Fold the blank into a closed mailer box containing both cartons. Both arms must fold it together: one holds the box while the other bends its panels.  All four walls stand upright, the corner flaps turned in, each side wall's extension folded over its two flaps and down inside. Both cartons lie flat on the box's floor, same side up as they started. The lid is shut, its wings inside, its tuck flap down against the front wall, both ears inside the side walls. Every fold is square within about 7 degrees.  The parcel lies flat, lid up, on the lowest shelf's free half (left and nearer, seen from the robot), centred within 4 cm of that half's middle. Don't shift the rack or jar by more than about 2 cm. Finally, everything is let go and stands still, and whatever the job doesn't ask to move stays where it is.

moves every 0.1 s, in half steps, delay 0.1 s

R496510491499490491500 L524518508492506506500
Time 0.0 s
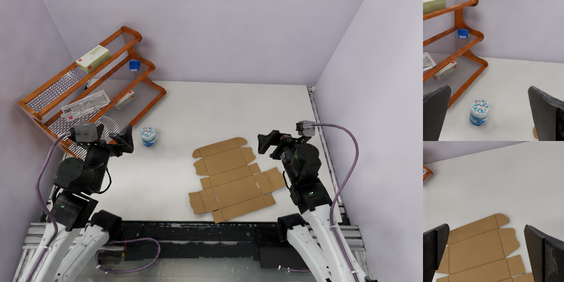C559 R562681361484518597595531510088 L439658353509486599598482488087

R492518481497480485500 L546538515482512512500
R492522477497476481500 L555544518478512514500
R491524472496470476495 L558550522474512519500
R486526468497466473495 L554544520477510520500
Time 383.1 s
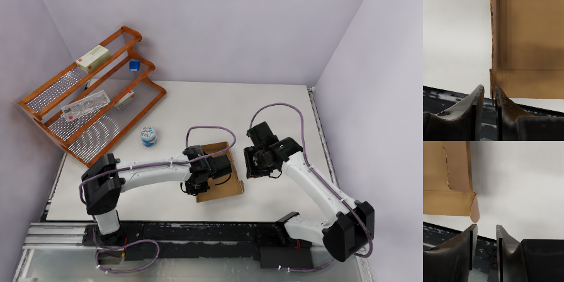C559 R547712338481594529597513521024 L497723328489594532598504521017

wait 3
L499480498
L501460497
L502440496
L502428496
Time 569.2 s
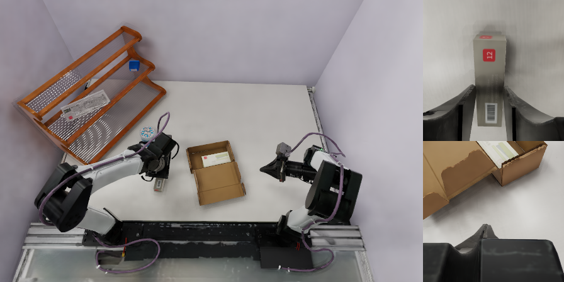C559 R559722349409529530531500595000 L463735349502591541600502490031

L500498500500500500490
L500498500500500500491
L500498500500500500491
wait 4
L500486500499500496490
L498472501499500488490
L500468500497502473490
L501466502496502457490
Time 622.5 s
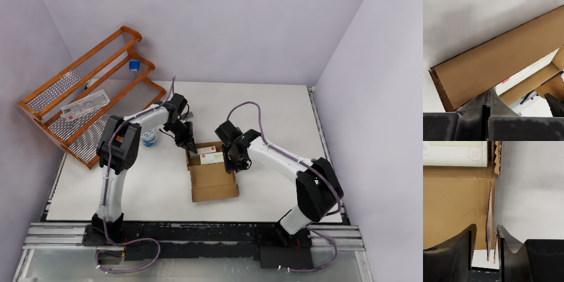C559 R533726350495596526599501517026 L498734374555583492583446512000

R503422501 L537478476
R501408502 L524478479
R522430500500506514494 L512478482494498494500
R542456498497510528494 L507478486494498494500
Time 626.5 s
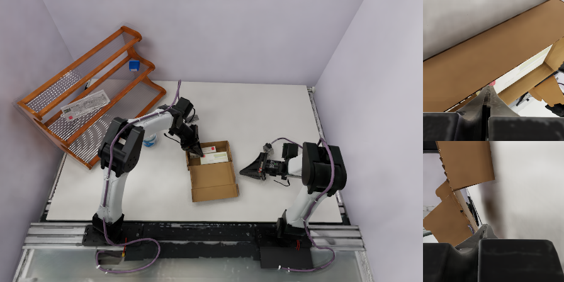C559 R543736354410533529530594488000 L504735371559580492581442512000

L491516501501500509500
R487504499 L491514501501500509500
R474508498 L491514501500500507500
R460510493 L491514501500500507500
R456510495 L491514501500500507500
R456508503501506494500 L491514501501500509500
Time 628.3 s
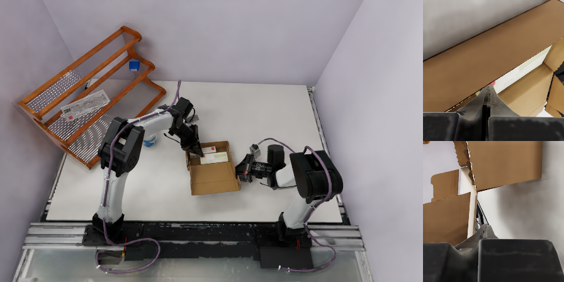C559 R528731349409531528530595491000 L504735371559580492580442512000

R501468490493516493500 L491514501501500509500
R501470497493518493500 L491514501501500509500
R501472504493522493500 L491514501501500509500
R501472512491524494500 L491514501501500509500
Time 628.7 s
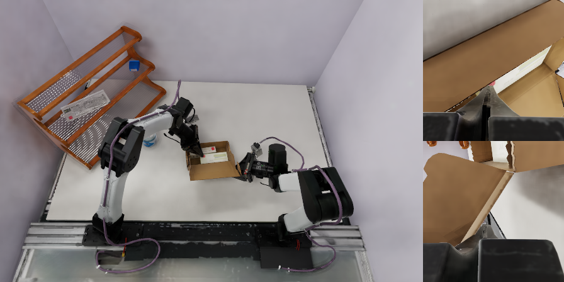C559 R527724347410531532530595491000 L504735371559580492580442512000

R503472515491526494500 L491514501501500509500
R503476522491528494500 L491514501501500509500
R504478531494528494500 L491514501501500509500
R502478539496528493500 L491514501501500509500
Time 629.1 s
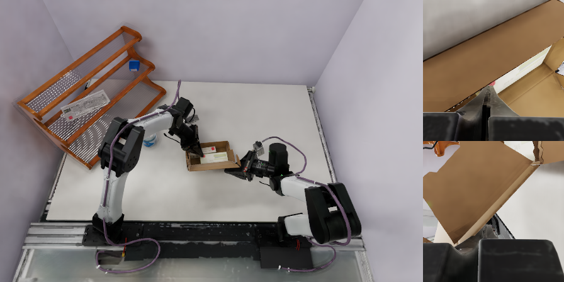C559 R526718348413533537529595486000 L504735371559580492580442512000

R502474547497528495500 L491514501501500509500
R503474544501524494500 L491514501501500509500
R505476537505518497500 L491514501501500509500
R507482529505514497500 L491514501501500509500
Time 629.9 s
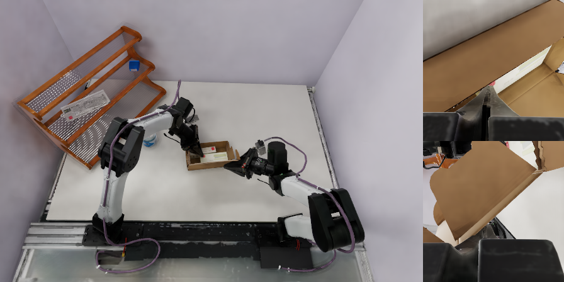C559 R526716351418536545529593479000 L504735371559580492580442512000

R503490515506506498500 L491514501501500509500
R501496509 L491514501501500509500
L491514501501500509500
L491514501501500509500
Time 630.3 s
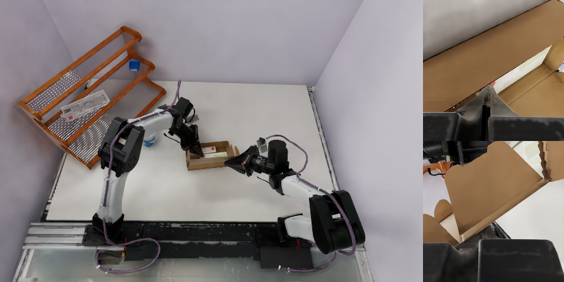C559 R526715353420536548530593480000 L504735371559580492580442512000

L491514501501500509500
L491514501501500509500
L489502502501500509500
L488492503501500509500
L484480506501500509500
L483470507501500509500
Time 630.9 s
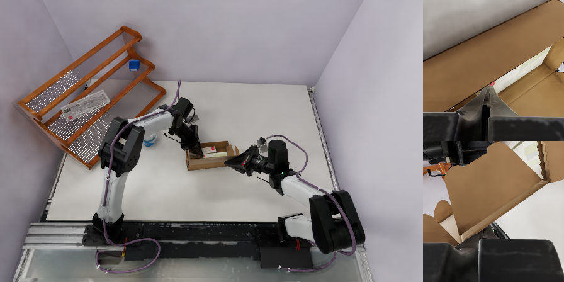C559 R526715354420536549530593480000 L504735371559580492581442512000

L467444522502500503500
L454418535505502497500
L459420561508502476500
L468432574511502459500
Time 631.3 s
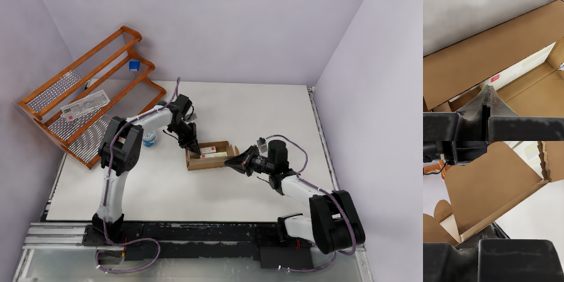C559 R526715354420536548530593480000 L500732374556582491583445513000

L487452549508504461500
L504466538507508457500
L518460541513510451500
L519456540516508456500
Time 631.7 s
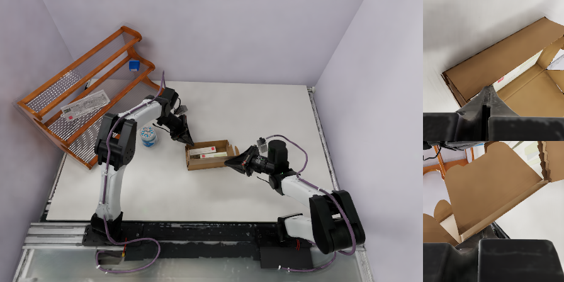C559 R526715354420536548530593480000 L495731382566575493575436516000

L518464538516506466500
L515474541518504476500
L514480539518504483500
L513486537517504486500
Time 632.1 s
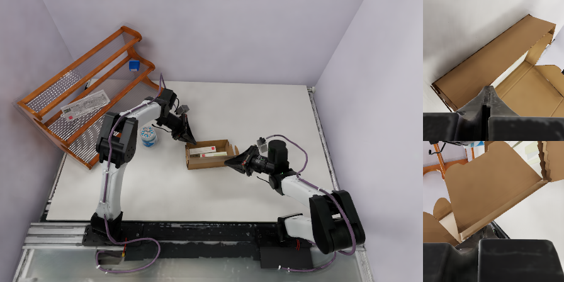C559 R526715354420536549530593480000 L497731383574566491567427516000

L509490535518502491500
L508494531517502493500
L506496527516502494500
L507498524514502496500
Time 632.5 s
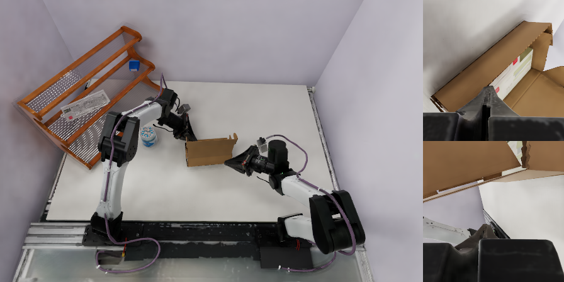C559 R526715354420535548530593481000 L498733386576564492565425514000

L504494521511502495500
L504488517512502497500
L503480515511502498500
L502480513511502498500
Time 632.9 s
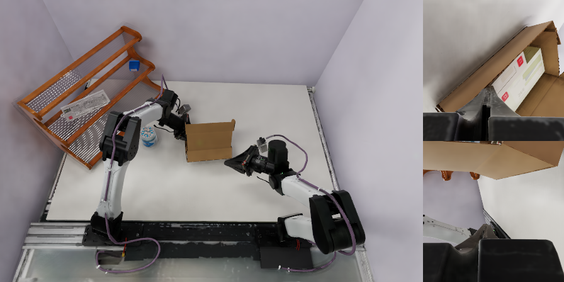C559 R526715354420535548530594481000 L498735387577564493564424513000

L502480513511502498500
L502480513511502498500
L502480513511502498500
L503480512509502496500
L502482511508502497500
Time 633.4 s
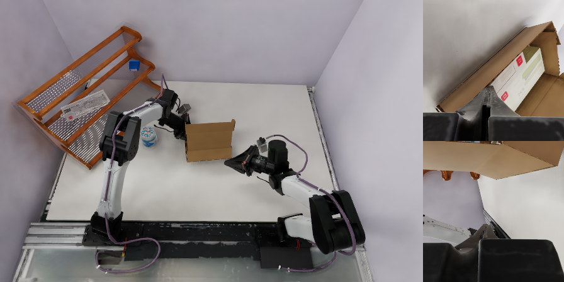C559 R526715354420535548530594481000 L498734388577564494564424511000

L502484506
L502488503
L500490500
L502492499
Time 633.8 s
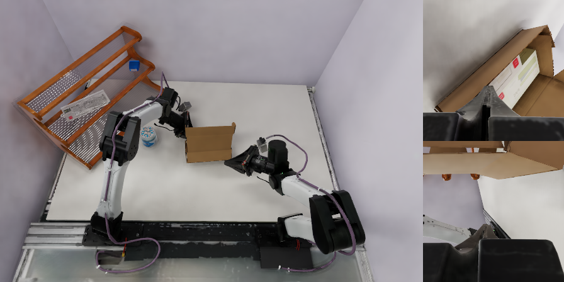C559 R526715354420535548530594481000 L499734389577564495564424509000

L502492499
L502492499
L502492499
L502492499
L502492499
L502492499
L502492499
L502492499
L502492499
L500490493
L499486488
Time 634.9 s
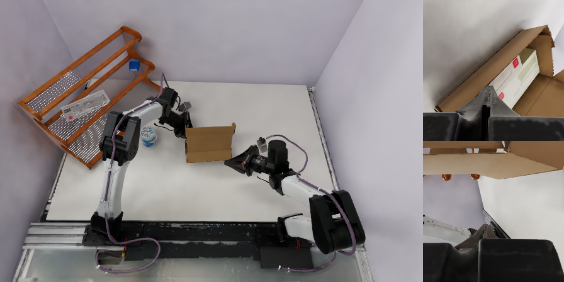C559 R526715354420535548530594481000 L499733389577564495564424509000

L499482484
L497488478
L498496472
L498500472494498502500
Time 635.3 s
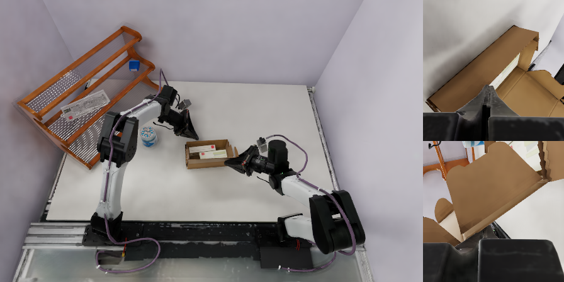C559 R526715354420535548530594481000 L499729388578563496563423507000

L501498473
L501496476
L503494476
L505496475
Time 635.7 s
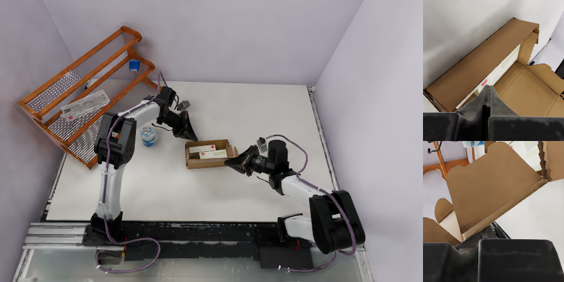C559 R526715354420535548530594481000 L498728385578563496563423508000

L504492478
L501490480
L499486484
L496486483494498502500
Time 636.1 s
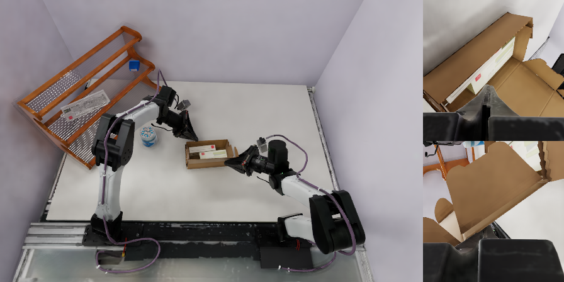C559 R526715354420535548530594481000 L498725384578562497562422506000

L495484482492498503500
L494484480491498504500
L495490482491498504500
L497496485491498504500
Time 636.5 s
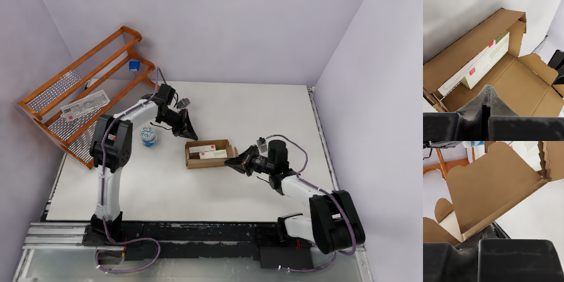C559 R526715354420535548530594481000 L498722383578562497562422506000

L498500489492498503500
L499502491492498503500
L500502493494498502500
L500502493494498502500
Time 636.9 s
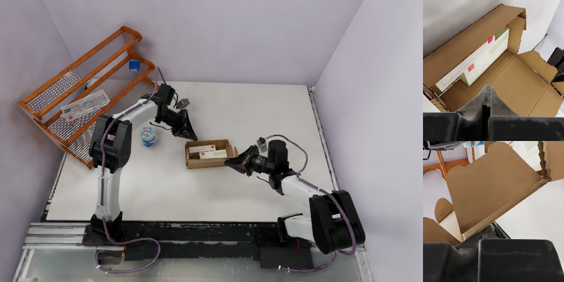C559 R526715354420535548530594481000 L498721382578563496563422507000

L499502496
L499502496
L499502496
hold
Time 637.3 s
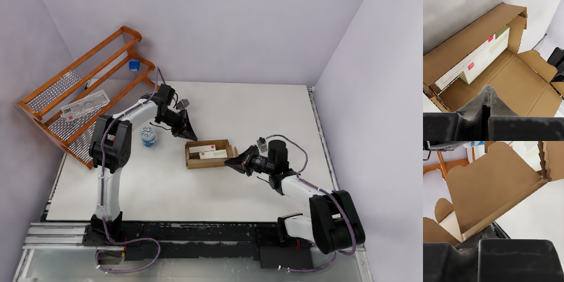C559 R526715354420535548530594481000 L498721382578563496563423509000

hold
L504504514
L509504532
L513506549
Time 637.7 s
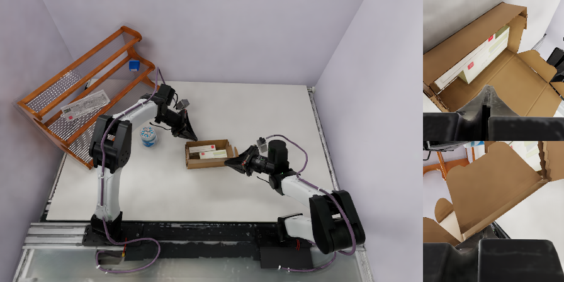C559 R526715354420535548530594481000 L498720382578563496563423510000

L515518559
L514538553492500503500
L510546548489500505500
L505540530491500504500
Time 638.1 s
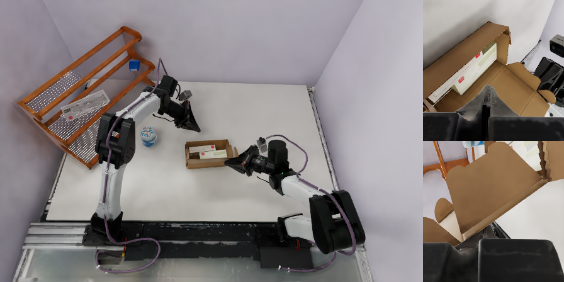C559 R526715354420535548530594481000 L501718391579562498562422507000

L500534514492500503500
L498546501492500503500
L501558502492500503500
L502558503495500503500
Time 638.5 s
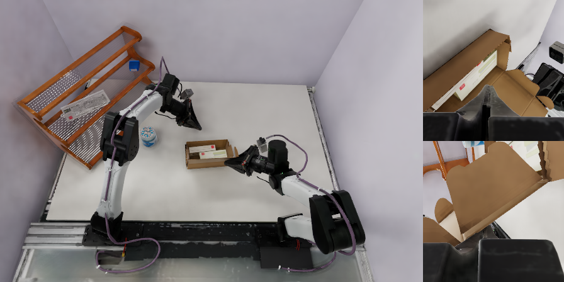C559 R526715354420535548530594481000 L502719394578562497562422508000

L502570503495500503500
L502576503495500503500
L504578502495500503500
L502570503495500503500
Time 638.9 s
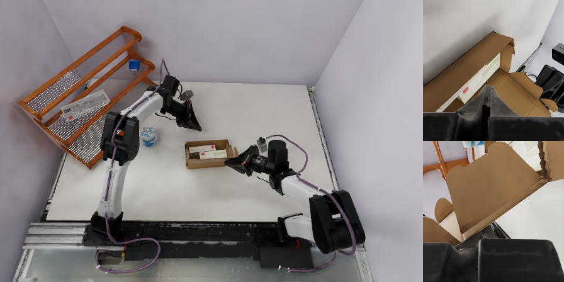C559 R526715354420535548530594481000 L502722394578562497562422508000

L504564502495500503500
L505562504
L504564502
L503570501495500503500
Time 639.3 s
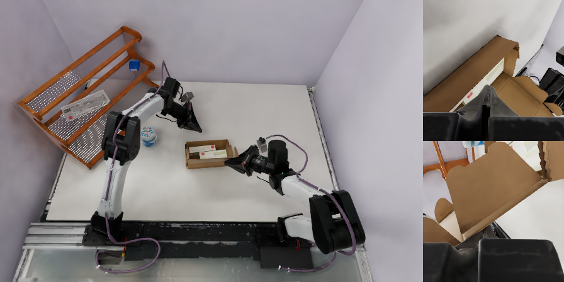C559 R526715354420535548530594481000 L502724394578562498562422507000

L502572499493500504500
L502564499493500504500
L503556501495500503500
L502550499
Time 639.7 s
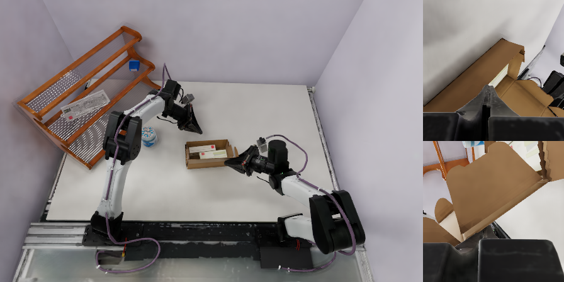C559 R526715354420535548530594481000 L503727394578562497562422508000

L500548500
L499548498495500503500
L499548498495500503500
L499544498495500503500
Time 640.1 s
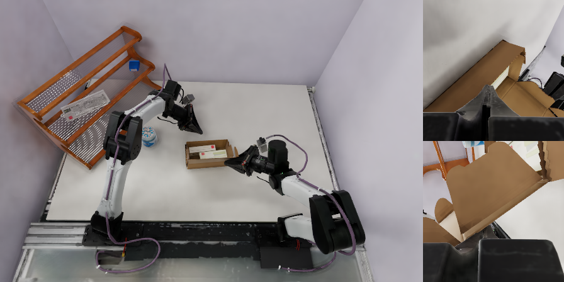C559 R526715354420535548530594481000 L503729395578562497562422508000

L499532498
L500512500
hold
L501494502
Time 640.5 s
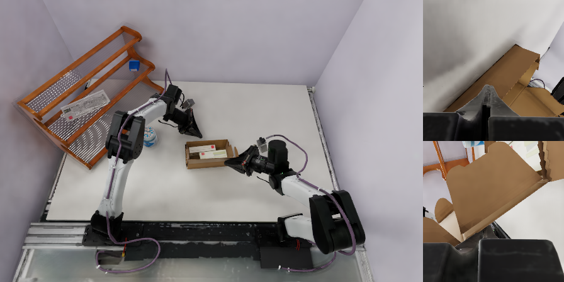C559 R526715354420535548530594481000 L503734394577563495563423510000

L501494502
L500494500
L500494500
L500494500
L500494500
L500494500
L500494500
L500494500
L500490493
L502488484
R497496507500506500500 L502484477
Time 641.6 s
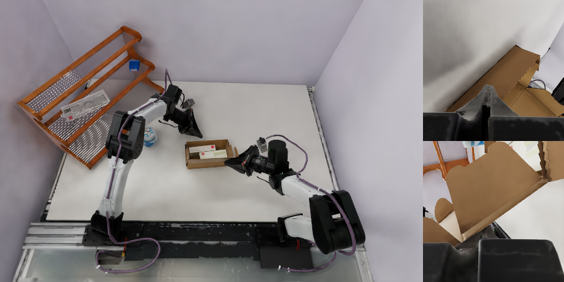C559 R526715354420535548530594481000 L503735394577563495563423510000

R496494515500510500500 L504474478
R493490522500516500500 L506468487508500497500
R494486530500520500500 L504472492508500497500
R497484538502518499500 L502480496508500497500
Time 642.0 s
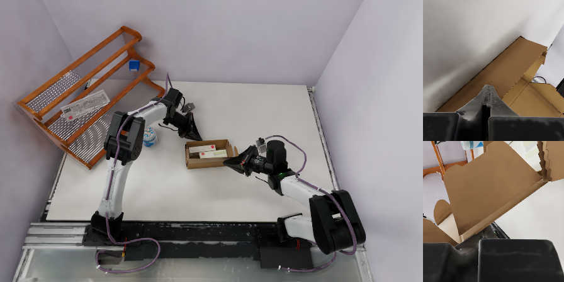C559 R525715354421537550530593478000 L503735389577564494564424511000

R498484544502514499500 L501486494
R500482543503510498500 L502488496
R499484542503508498500 L503484498
R500486536503506498500 L504482499505500497500
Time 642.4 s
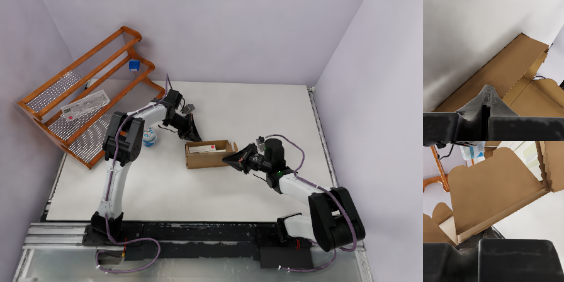C559 R524715357424538553530592476000 L503735387577564494564424511000

R500490536 L503482498505500497500
R502490535501504497500 L502482496
R503492529 L503482493
R503490522 L503482491
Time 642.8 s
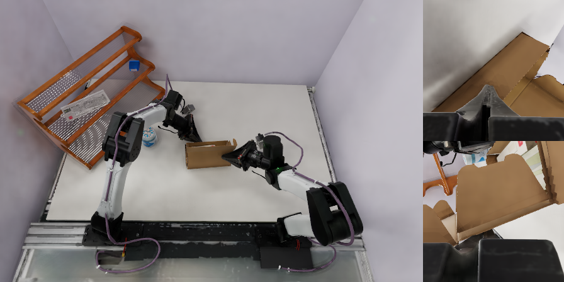C559 R524714360425538553530592476000 L503735387577564494564424511000

R503494515 L506482494
R503496515 L503482498
R503494515 L504482499
R503494515 L503484501
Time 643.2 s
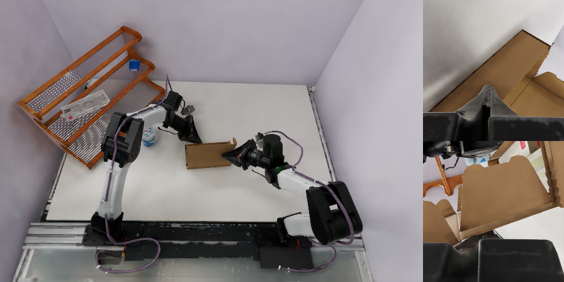C559 R524714361425538553530592476000 L503735386577564494564424511000

R503494512 L503482501
R504498509 L503482501
R503502505 L503484501
R502504503 L503488501
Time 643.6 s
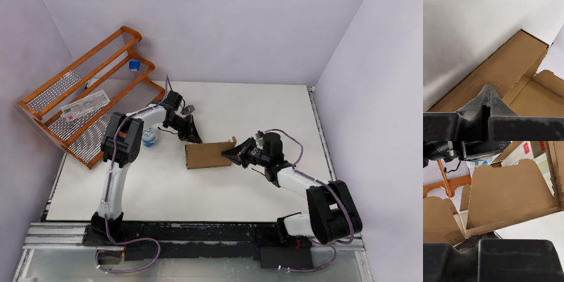C559 R524713362425538554530592476000 L503734386577564495564424510000

L501494502
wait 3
L476506507
L449508514
R501500504 L439510509
